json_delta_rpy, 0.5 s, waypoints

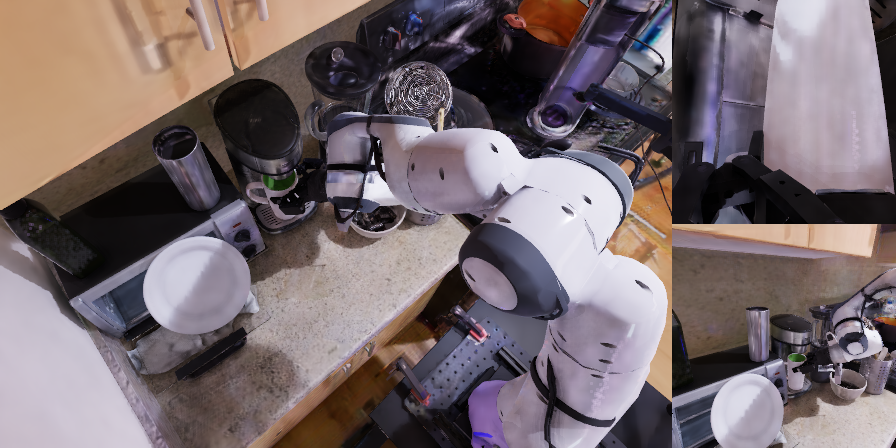R 698 13 129, 79 35 -50, -41 91 0, 83. Camera 202 303 1006, 33 -32 -89, -70 -72 0

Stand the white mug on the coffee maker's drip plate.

{"arm": {"position": {"x": -0.4, "y": 0.7, "z": 0.3}, "grip": 1.00}}
